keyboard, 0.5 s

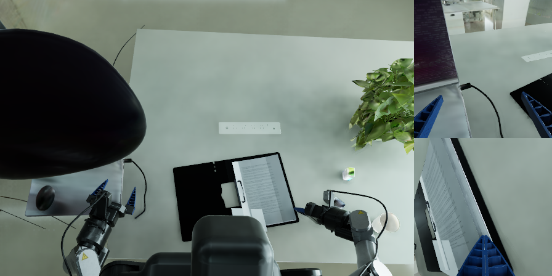R 399 1337 326, -59 69 42, 66 71 -25, 0. L -290 1109 349, 25 25 94, 97 2 -26, 101. Camera 1364, 2 90 44, 100 -2 0

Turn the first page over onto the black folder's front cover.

R> a15 r22 s3
